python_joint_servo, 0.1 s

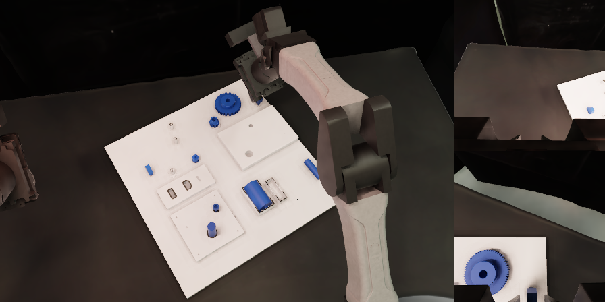R joints 2 134 115 -41 -8 -14, 537 -215 35, 48 15 -86, 32 -95 1, 31. L joints -1 72 72 -41 -1 0, 339 246 220, 75 1 -66, 0 -100 -1, 27. Camera -4 -3 809, 47 -12 -87, -25 -97 0
right.servo_j([0.043, 2.347, 2.008, -0.719, -0.137, -0.250])
right.gripper.move(0.031)
left.servo_j([-0.018, 1.262, 1.249, -0.708, -0.016, -0.002])
left.gripper.move(0.027)

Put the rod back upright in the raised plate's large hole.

right.servo_j([0.042, 2.332, 1.994, -0.719, -0.136, -0.250])
left.gripper.move(0.026)
